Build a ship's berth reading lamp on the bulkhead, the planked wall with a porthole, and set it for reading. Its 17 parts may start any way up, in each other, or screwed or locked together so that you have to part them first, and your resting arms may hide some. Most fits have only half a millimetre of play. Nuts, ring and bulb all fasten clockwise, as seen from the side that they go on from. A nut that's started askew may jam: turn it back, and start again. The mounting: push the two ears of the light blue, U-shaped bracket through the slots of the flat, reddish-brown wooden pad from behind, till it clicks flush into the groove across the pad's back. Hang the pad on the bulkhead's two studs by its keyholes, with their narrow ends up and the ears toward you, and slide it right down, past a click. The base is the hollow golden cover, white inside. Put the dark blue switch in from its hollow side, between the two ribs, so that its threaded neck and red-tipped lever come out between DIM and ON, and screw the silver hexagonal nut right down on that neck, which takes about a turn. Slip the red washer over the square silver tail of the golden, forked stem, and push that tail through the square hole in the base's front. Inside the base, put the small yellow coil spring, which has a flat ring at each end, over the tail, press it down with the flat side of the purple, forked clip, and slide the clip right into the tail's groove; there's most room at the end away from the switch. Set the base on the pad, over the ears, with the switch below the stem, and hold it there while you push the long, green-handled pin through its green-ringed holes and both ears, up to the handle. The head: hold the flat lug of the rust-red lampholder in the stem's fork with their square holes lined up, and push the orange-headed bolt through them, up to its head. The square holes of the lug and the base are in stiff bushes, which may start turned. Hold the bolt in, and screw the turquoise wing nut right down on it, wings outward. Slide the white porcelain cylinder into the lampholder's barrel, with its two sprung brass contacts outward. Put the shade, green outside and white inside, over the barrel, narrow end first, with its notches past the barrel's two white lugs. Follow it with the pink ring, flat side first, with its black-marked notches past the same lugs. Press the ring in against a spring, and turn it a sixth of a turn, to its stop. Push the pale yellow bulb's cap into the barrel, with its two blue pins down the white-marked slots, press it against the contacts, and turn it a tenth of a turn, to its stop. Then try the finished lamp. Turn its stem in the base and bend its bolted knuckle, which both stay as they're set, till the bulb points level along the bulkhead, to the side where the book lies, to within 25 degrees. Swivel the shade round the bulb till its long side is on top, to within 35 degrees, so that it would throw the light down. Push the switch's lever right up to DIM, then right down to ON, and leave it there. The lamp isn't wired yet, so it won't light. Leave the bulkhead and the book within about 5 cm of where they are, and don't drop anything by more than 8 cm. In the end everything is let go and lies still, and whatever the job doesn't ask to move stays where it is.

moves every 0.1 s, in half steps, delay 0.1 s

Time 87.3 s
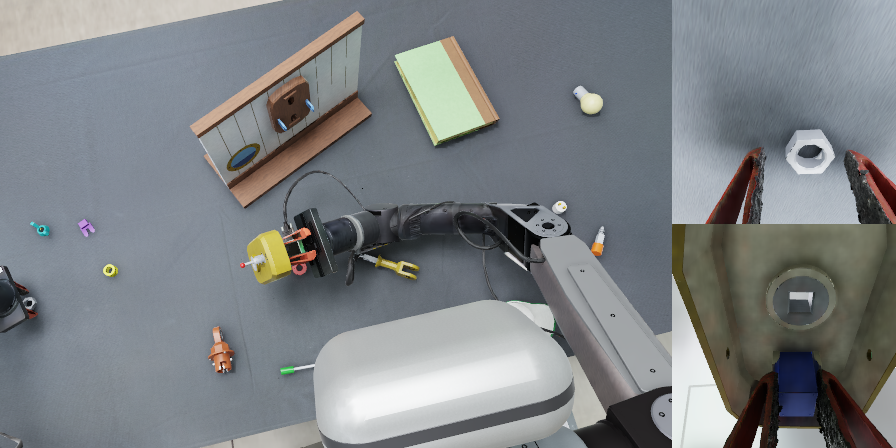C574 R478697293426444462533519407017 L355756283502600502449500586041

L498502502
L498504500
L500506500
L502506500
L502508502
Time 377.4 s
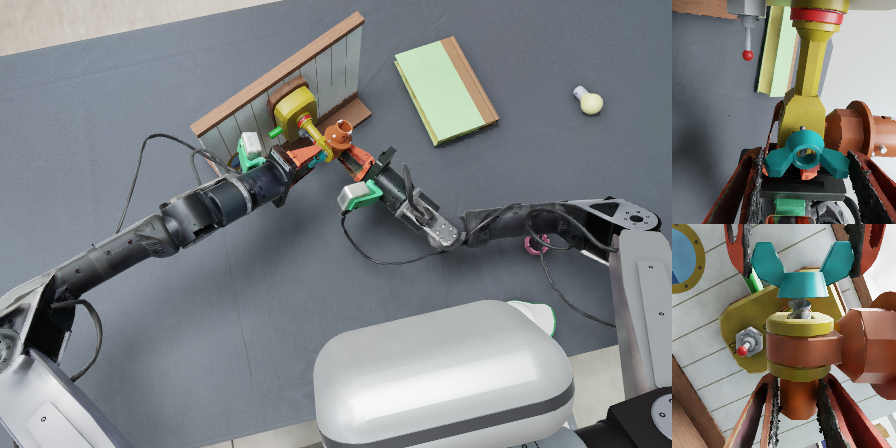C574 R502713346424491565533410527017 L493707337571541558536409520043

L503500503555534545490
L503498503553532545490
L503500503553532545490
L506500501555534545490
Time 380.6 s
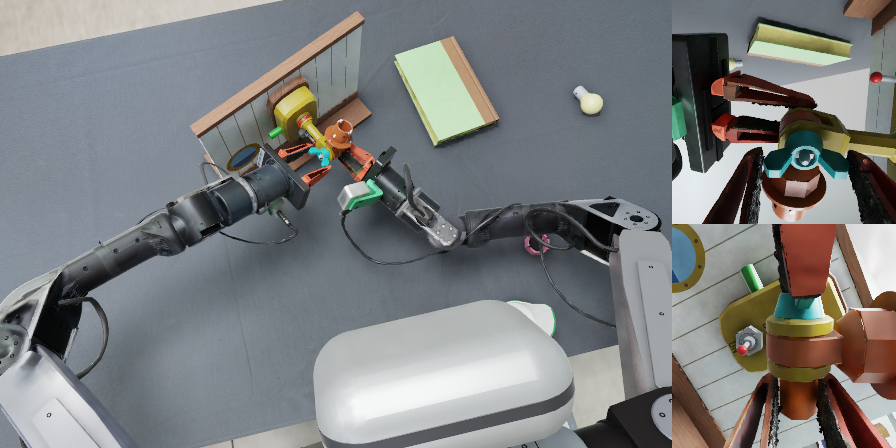C574 R502713346424491565533410527017 L494708338570542558434507575043

L508502500
L500500500
hold
hold
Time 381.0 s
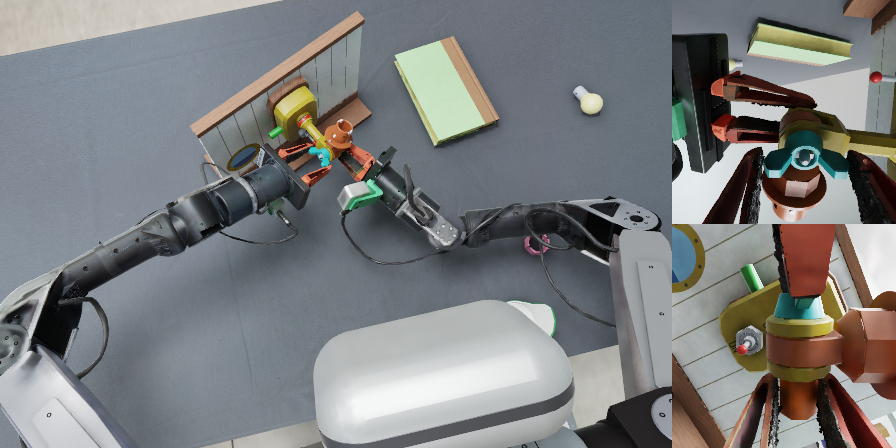C574 R502713346424491565533410527017 L494708338570542558435506575043

hold
hold
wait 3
L500500500500500500514
L500500500500500500510
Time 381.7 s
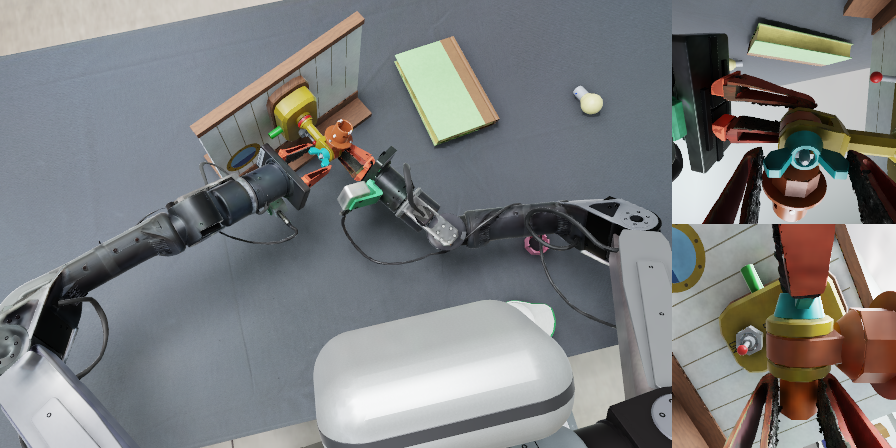C574 R502713346424491565533410527017 L494708338570542557435506575044

L500500500500500500506
hold
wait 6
L502500500469480474500
L500500500436460448500
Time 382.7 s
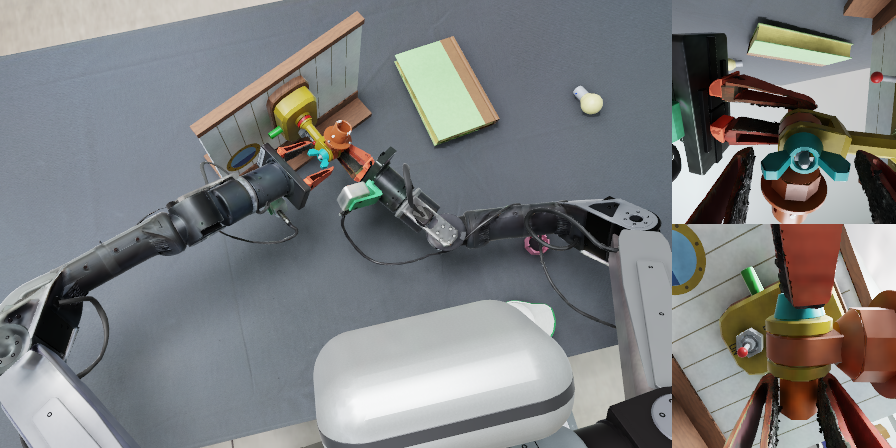C574 R502713346424491564533410527017 L494708338570542558433513573052

L500500498429458443500
L502500498431458443500
L504498499429456441500
L505498497429458441500
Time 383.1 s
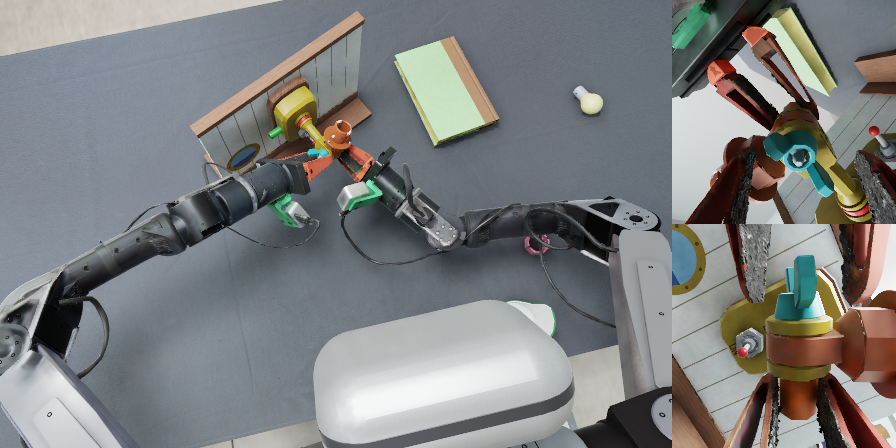C574 R502713346424491564533410527017 L494709339569542558438577518052

L503498497429458443500
L502496498429458443500
L504496499429458441500
L504496499429458441500
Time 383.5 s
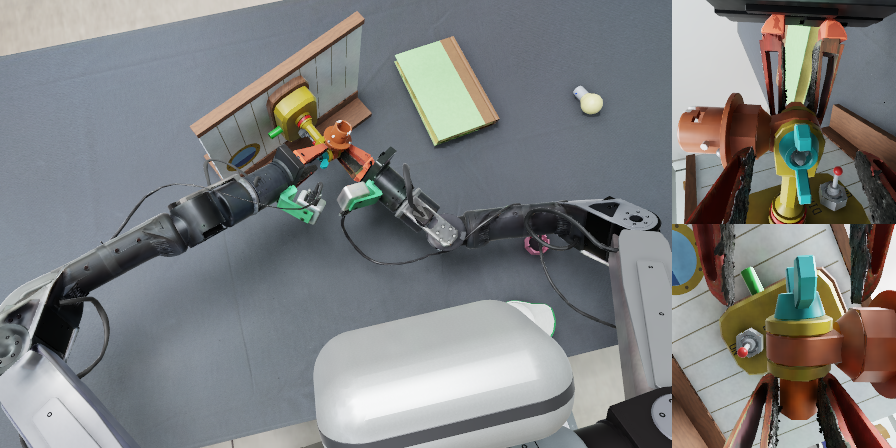C574 R502713346424491564533410527017 L493710339569543558482588456052

L504496501429458441500
L503494503429458441500
L504494501429458441500
L504492501429456441500
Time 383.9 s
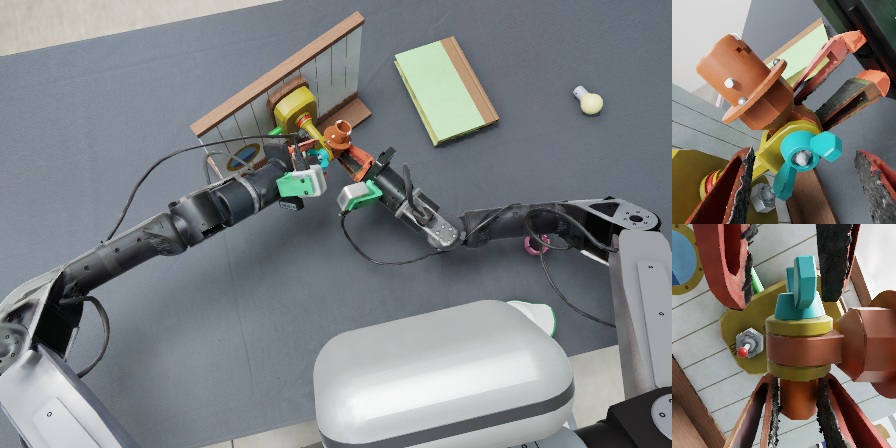C574 R502713346424491564533410527017 L494710338570543557529556422052

L503494503429456441500
L503494503431458443500
L502496502462478469500
L502496502492496492500
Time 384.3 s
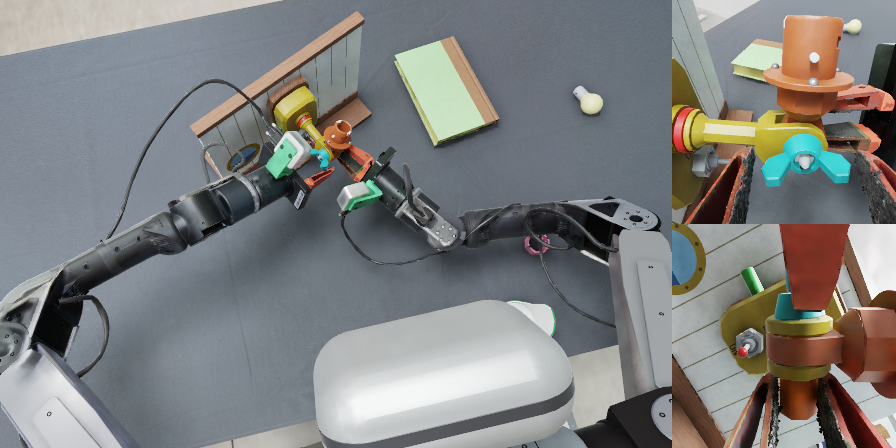C574 R502713346424491564533410527017 L494709338570543557565493424052

L502496502
L502496502
L502496502
L502496502
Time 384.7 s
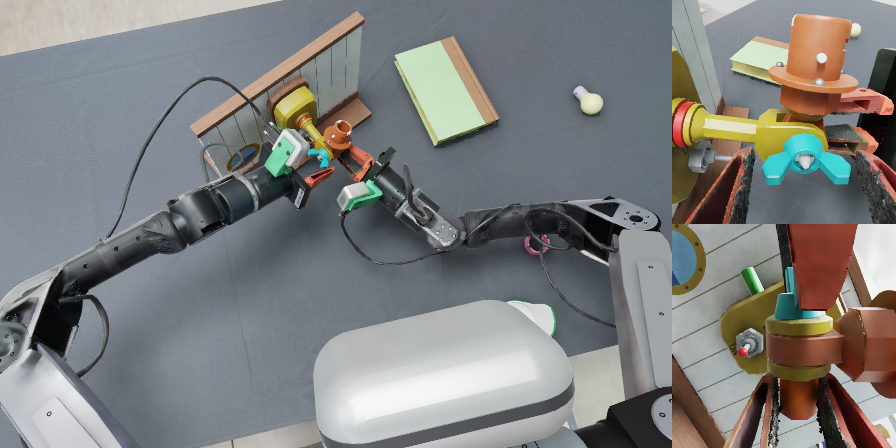C574 R502713346424491564533410527017 L494709338571543557565492424052

L502496502
hold
hold
L500500500500500500470
L500500500500500500470
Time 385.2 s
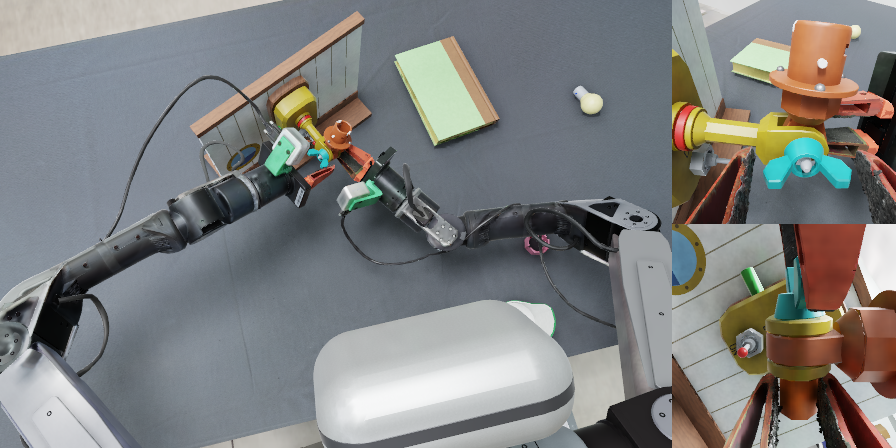C574 R502713346424491564533410527017 L494709338571542557565492424043

L500500500500500500480
L500500500500500500480
L500500500500500500480
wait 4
L500500500521512517490
L503502503540524532490
L504502501545526535490
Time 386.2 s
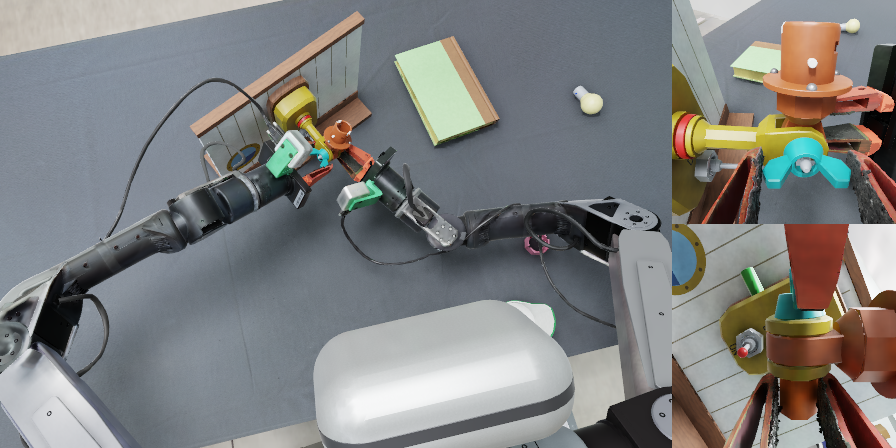C574 R502713346424491565533410526017 L495709338571542556558511419043

L504502501545526537490
L504502501547528537490
L504502501545528537490
L504502501545528537490
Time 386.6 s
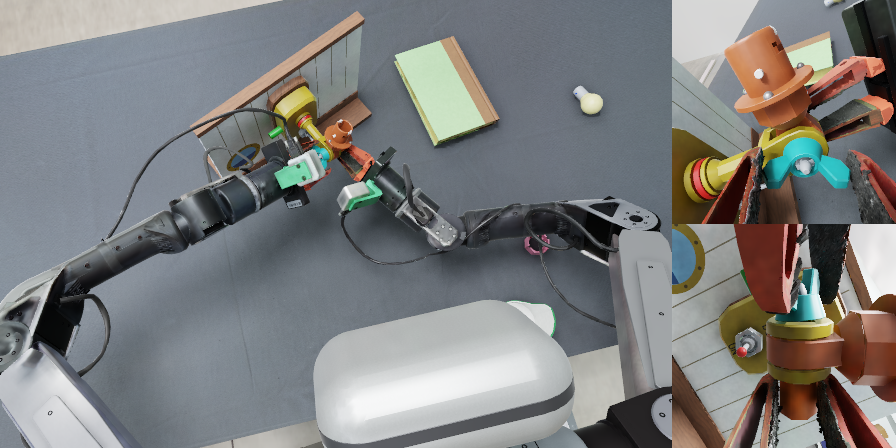C574 R502713346424491565533409526017 L495709338571542557533552421043

L504502501545528537490
L504502501545526535490
L504502501545528535490
L502502498547528537490
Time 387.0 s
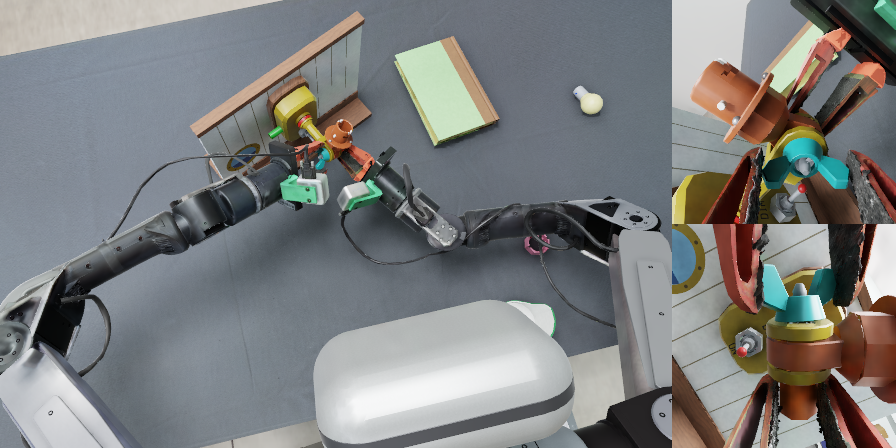C574 R502713346424491564533409526017 L495709338571543557498581441043

L502502498545526535490
L502502498547528537490
L502502498547528537490
L502502500545528537490
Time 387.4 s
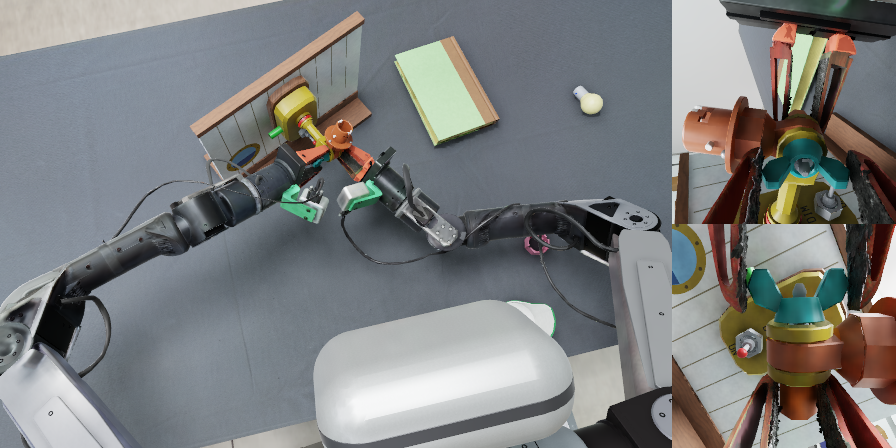C574 R502713346424491564533409526017 L495709338570543557466590474043

L500500500500500500490
L500500500500500500490
L500500500514508511490
L500500500505504505490
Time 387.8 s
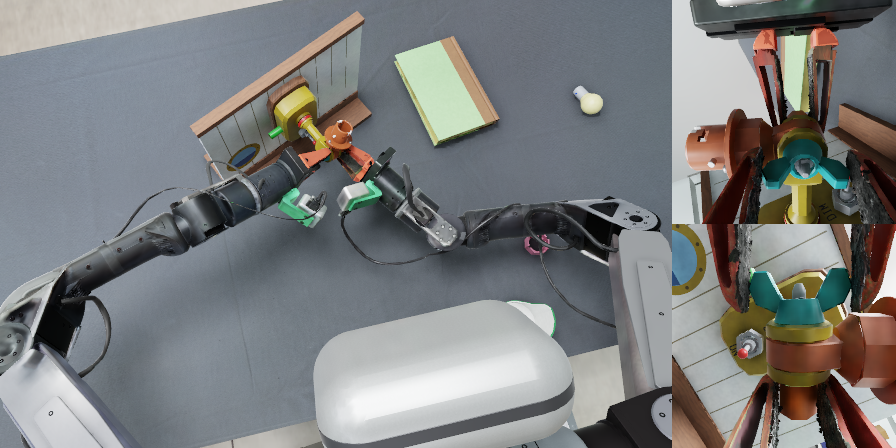C574 R502713345424491564533409526017 L495709338570543557459590483043

hold
hold
hold
L500500500512506509490
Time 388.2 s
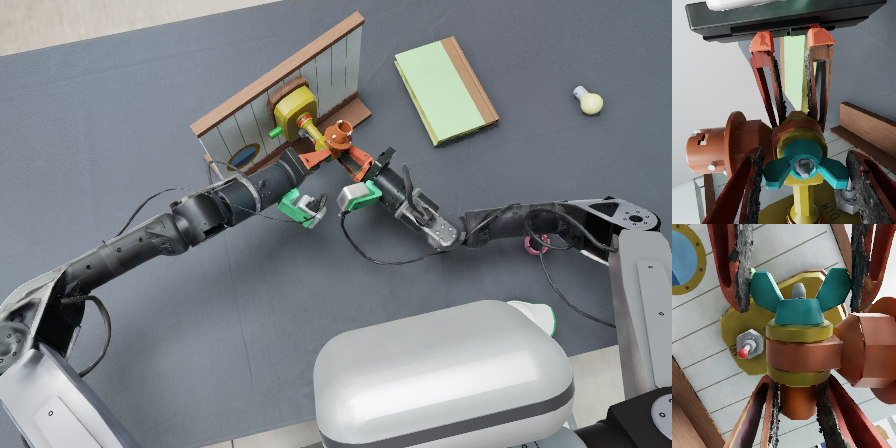C574 R502713345424491564533409526017 L495709338570543557458589484043

L500502500523514517490
L502502500528516523490
L502502502526516520490
L500502502528518523490
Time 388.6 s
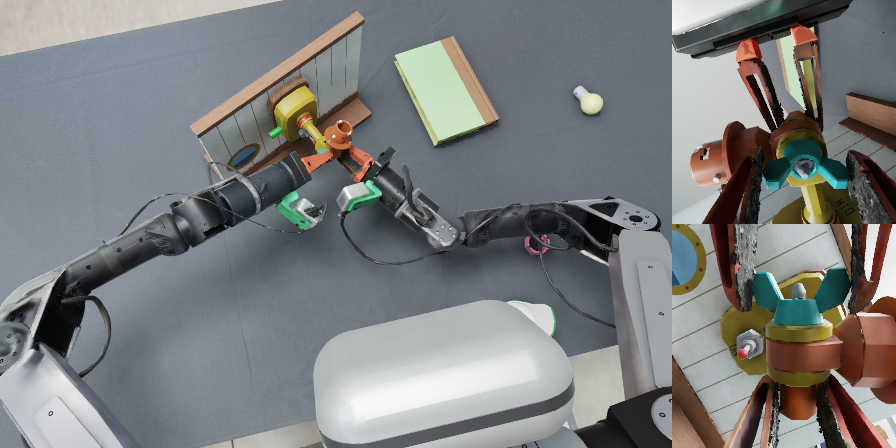C574 R502713345424491564533409526017 L495710338570544557445583504043

L500500500500500500490
L500500500500500500490
L500500500503504503490
hold
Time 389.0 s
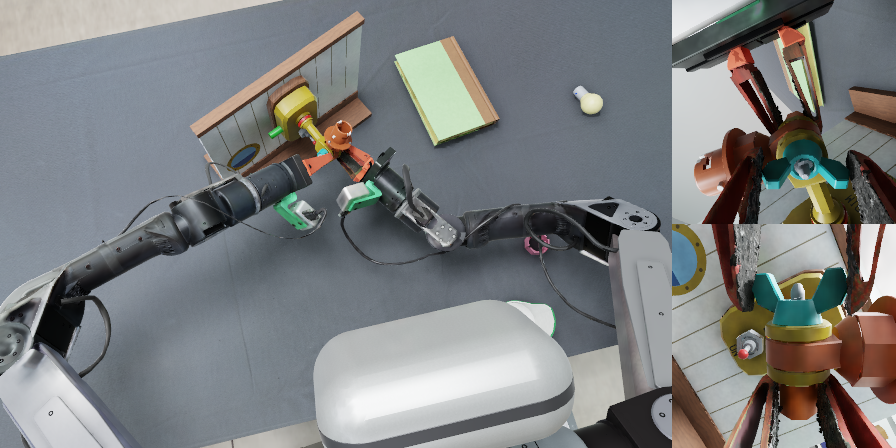C574 R502713345424491564533409526017 L495710338570544556443582508043

hold
hold
L500500500497496497490
L500500500492494492490
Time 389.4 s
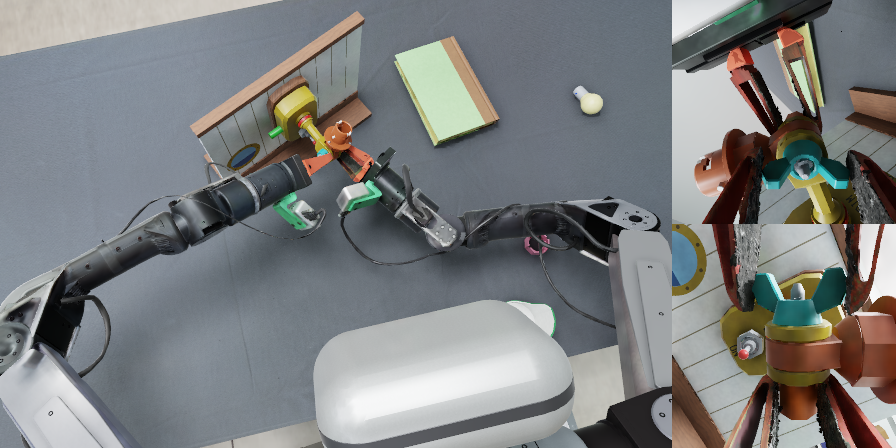C574 R502713345424491564533409526017 L495710338570544556443582507043

L500500500493496494490
L500500500495496497490
hold
hold
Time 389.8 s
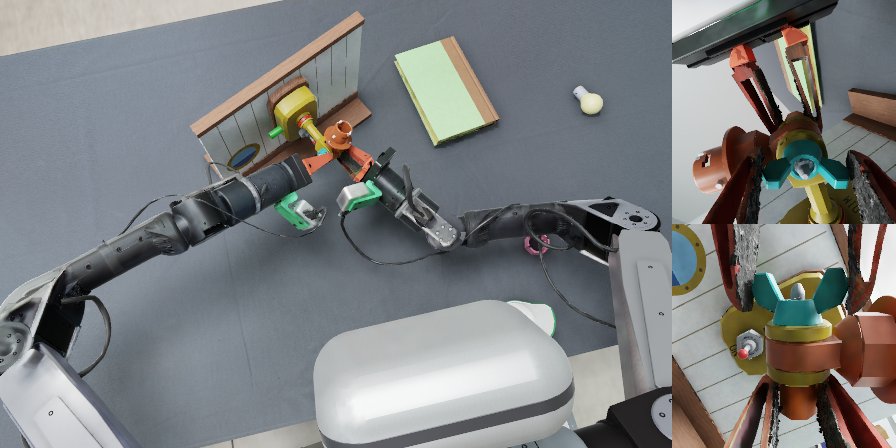C574 R502713345424491564533409526017 L495710338570544556445583504043

R500500500500500500518 L500500500498500498514
R500500500500500500518 L500500500498500498508
R500500500500500500514 L500500500500500500505
R503498503
